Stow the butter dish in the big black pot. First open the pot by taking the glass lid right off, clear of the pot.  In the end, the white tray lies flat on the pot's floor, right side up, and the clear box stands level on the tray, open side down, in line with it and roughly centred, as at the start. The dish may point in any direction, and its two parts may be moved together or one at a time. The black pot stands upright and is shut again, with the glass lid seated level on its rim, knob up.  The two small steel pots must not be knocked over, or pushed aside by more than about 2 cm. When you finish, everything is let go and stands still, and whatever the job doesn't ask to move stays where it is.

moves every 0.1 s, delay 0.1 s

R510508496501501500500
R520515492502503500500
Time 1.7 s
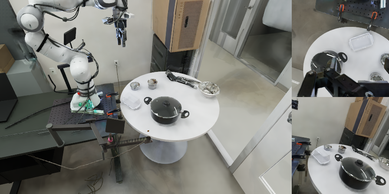C542 R463621504497597476456520587082e359565469

R531523488503504500500
R539528484503505500500
R541528483502505500500
R542528482502505499500
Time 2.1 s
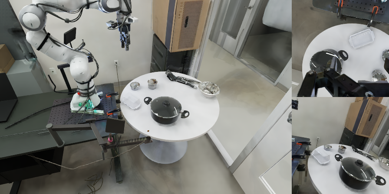C542 R471629502496598480460517590082e363563470

R542527482502504499500
R541527482502504499500
R541527482502504499500
R541527481502504499500
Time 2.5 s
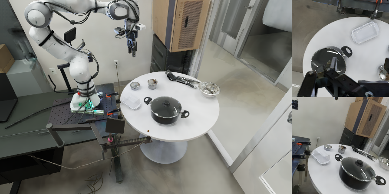C542 R481636498496598483464514592082e370560472

R541527481502503499500
R542527481502503499500
R543527481502503499500
R543526481502503499500
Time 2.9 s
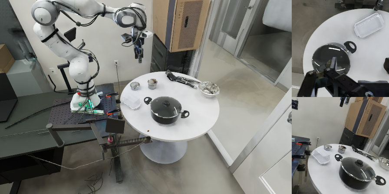C542 R493646494496599487470511595082e381557474

R544526481502503499500
R546525481502503499500
R546524482502503500500
R547524482502503500500
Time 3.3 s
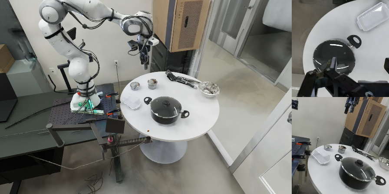C542 R503654489497599490474509596082e391555475

R548524482503503500500
R547524483503503499500
R547525483503504499500
R547526485504504499500
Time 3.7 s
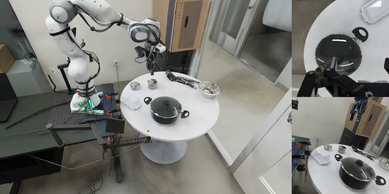C542 R514662484497600492478507597082e404555477

R547526486504504499500
R548526486505504499500
R548526486505504499500
R546525486505503499500
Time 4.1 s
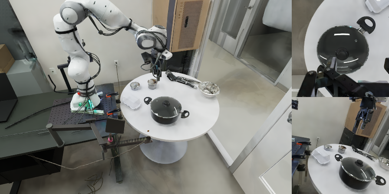C542 R525671480498600495483504598082e416557477

R537518489504502499500
R533515491503502499500
R529511493503502499500
R527509493503501499500
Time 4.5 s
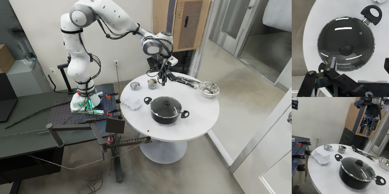C542 R533677477498600498486502599082e426560477

R525508493
R522507493502501499500
R520506494
R518505495
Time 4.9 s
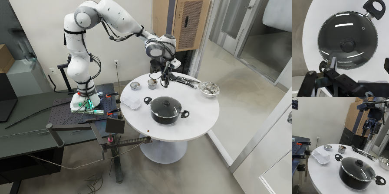C542 R537679476499600499487501599082e430562477

R517504496503501499500
R517504495503501499500
R516504495
R514502495
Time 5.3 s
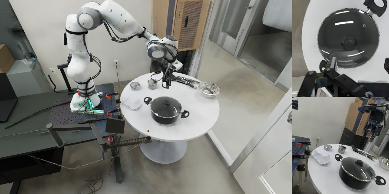C542 R540681475499600500489500599082e433563477

R512501497
R510499498
R509498498
R508498498
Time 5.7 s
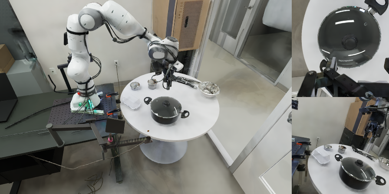C542 R540682475498600500489500599082e434564477

R508498498
R507499498
R505500498
R503500499
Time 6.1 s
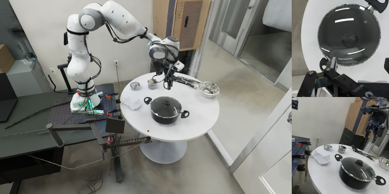C542 R542681474499600501488499599082e435564477

hold
hold
hold
hold
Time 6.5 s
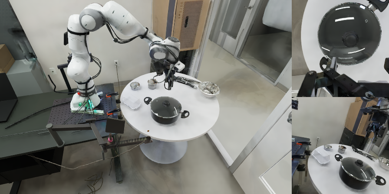C542 R543682474499600501488499599082e436565477

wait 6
R499515500
R499530500
R500544499
R499541499
R499544499
R499544498
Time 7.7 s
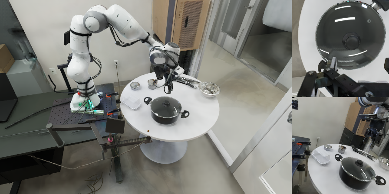C542 R543693474499600501489499599082e441568477

R499547498
R498538498
R498539498
R499537498
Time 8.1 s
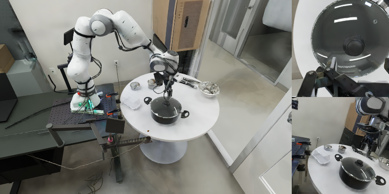C542 R543704474499600501489499599082e446572477

R499535499
R498529499
R499525500
R499521500
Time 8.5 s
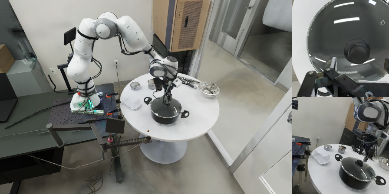C542 R543714473499600500489499599082e452576478

R500518501
R500515501
R501512501
R501511501
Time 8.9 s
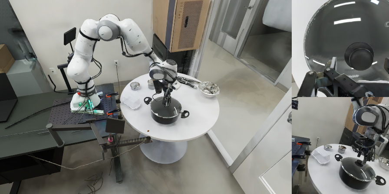C542 R543719473499600500489500599082e454578478

R501511502
R502512502
R502512502
R502509502
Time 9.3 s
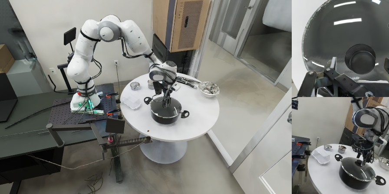C542 R542721473499600500489500599082e455579478

R502506502
R503503502
R503502502
R503502502
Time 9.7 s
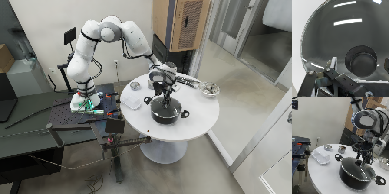C542 R542722473499600500489500599082e456580478

R502502502
R502502501
R501502501
hold
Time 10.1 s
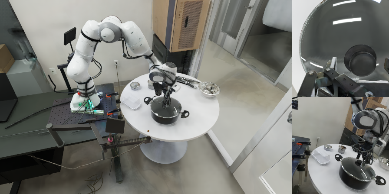C542 R543723473499600501488499599082e456580477

hold
hold
hold
hold
R500499500500500500460
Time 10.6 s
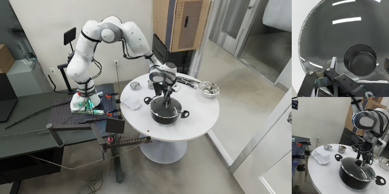C542 R543723473499600501488499599082e456580477

R500499500500500500460
R500499500500500500460
R500500500500500500460
R499500500500500500460
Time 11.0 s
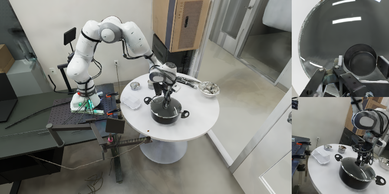C542 R543723473499600501488499599057e456580477

R499500500500500500460
R499500497499500500460
R500499497499500500460
R500498498499500500460
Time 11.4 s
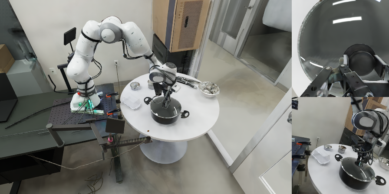C542 R543723474499600502489498599045e456580477

R500498498
R500498498
R500498498
R500498498
R500492498
R500486498
R501474500
R501463502
R505457515
R507456527
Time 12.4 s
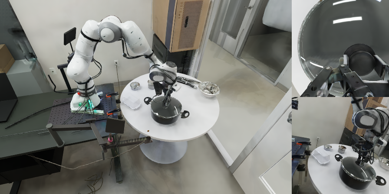C542 R544720474500600501488499599045e455579478

R507461535
R508472542
R509482546
R511489547
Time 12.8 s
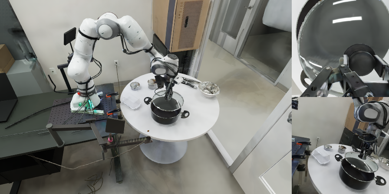C542 R547712483501600502487498599045e452577480

R513492549
R516495549
R518497549
R519498549
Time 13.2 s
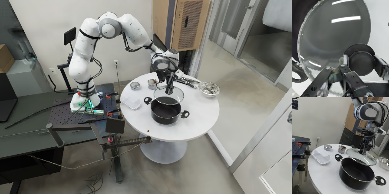C542 R550710496501600502487499599045e453578485

R520499550
R520498550
R520498550
R520498550
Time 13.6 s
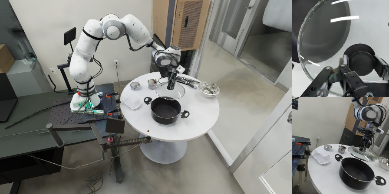C542 R555710512500600502487499599045e456582491

R520498550
R520501550
R520504551
R520507549
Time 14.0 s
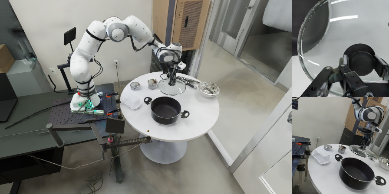C542 R560710526500600502487498599045e459588496

R517520540
R514531531
R511539522
R509545514
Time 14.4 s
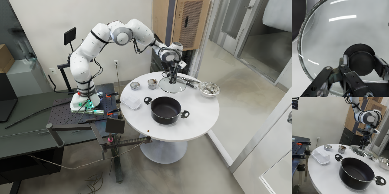C542 R562718535499600501486499599045e463596500

R509546510
R509546509
R508543509
R508538509
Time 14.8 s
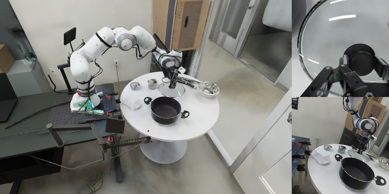C542 R563733536498600500487499599045e468605502

R508531509
R508521509
R508516509
R507512508
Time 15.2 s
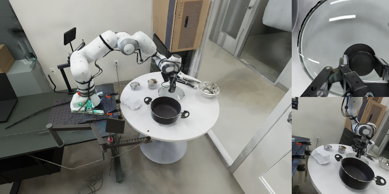C542 R563742536498600500486500599045e470612503

R506510508
R505510508
R505507508
R505507508
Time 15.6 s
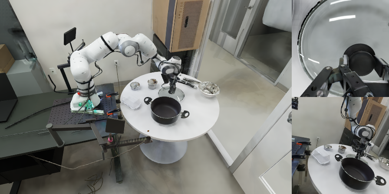C542 R563746536498600500486500599045e471615504

R505507508
R505507508
R504506507
R504504507
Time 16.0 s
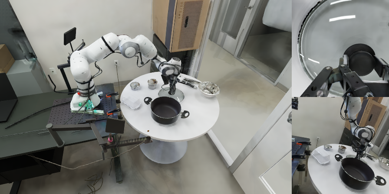C542 R564748536499600500486500599045e471617504

R503503507
R503503507
R503503507
R502503507
R502503506
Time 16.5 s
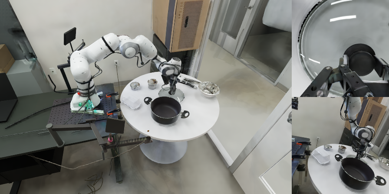C542 R564748537499600500487500599045e471618504

R501502504
R500502501
hold
hold
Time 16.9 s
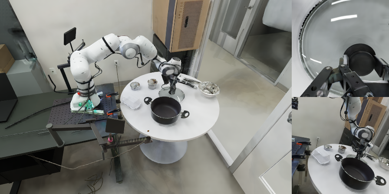C542 R565748538500600501489499599045e472619504

hold
hold
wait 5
R499500499500499500536
R499500499500499500536
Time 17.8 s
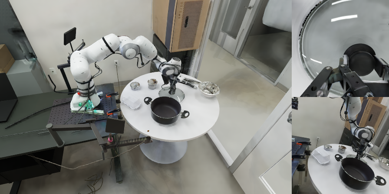C542 R565748538499600501489499599045e472619504

R499500499500499500536
R499500500500500500530
R498500501500500500522
R498500502500500500513
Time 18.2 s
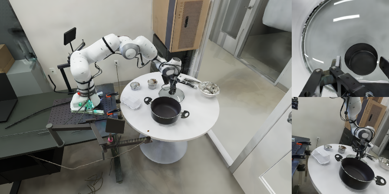C542 R565748537500600501489499599073e472619503

R498500502500500500505
R498500502
R498500502
R498500502
hold
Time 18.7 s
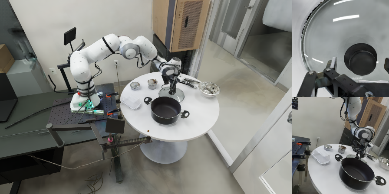C542 R565748538500600501488499599082e472619504

hold
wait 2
R500487499
R500474499
R499451498
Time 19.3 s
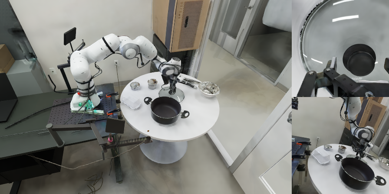C542 R565748538500600501488499599082e471618504

R495433497
R479425492501504502500
R462424486502508503500
R447443482503511504500
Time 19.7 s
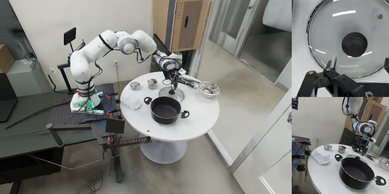C542 R566733539503600502490498599082e468608503

R438461479503512504500
R436476478504513503500
R450486482503510502500
R451491482503511501500
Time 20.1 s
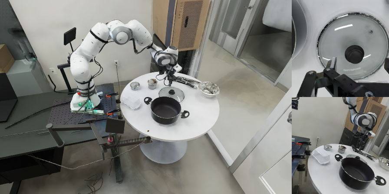C542 R551721534501600505502495600082e460590499

R452492483504512500500
R448492482505513500500
R458491485504510500500
R457490485504510500500
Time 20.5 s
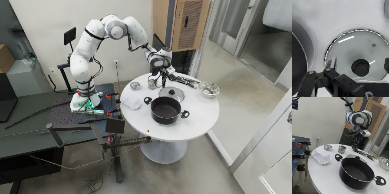C542 R541722531501600507511493599082e455583497

R455489486504511500500
R451490485505513500500
R459490488504510500500
R458490488504510500500
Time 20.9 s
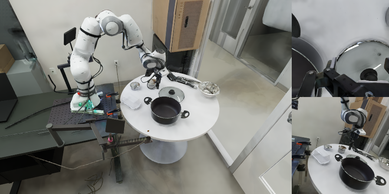C542 R528722526503599510523490597082e449576495

R457490488504511499500
R453490487505513499500
R461490490504510499500
R460490489504510499500
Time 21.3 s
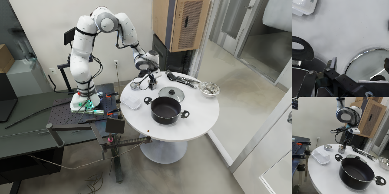C542 R516722523504599512533487593082e443571492

R459489489504511498500
R454490487505512498500
R463490489504509499500
R462490488503509498500
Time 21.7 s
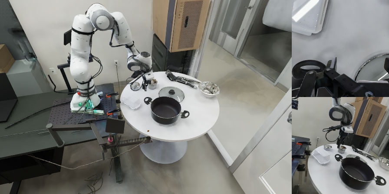C542 R504722520507599515544483588082e438567490

R462490487503509498500
R457491485504510497500
R466491488503507498500
R465491486502507497500
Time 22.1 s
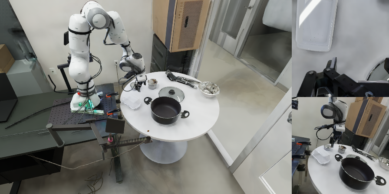C542 R494721517510598517553480583082e434565488

R465492485503508497500
R463493486503508497500
R469494487502506497500
R476500489502505498500
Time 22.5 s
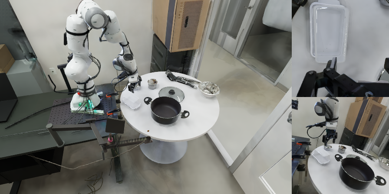C542 R481720512514597517561477576082e432563482

R483506494502503498500
R487511500504503499500
R490514506506503500500
R493513511508503501500
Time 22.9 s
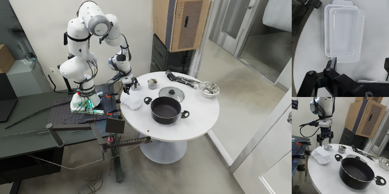C542 R475722506518597514563478575082e438567470

R495510512507503501500e526525463
R496506512506503500500e516517478
R497504509504503499500
R496504506503503499500
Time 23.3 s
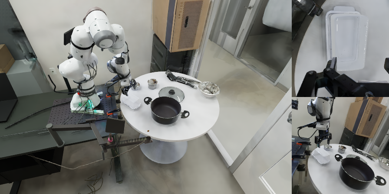C542 R473724508517597517565476572082e446574459

R497504504503503499500
R499504504503502500500e505505495
R502503504503502500500e502503498
R504501504
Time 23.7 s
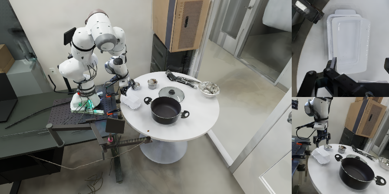C542 R471725508518597518566475571082e448576458

R505500504
R505500504
R505500504
R504500503
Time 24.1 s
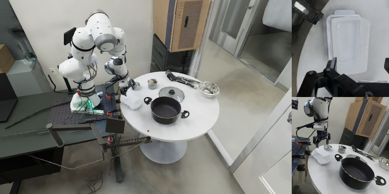C542 R471726508518597518567474570082e448576458

R503500503
R502500502
R502500502
R502500502
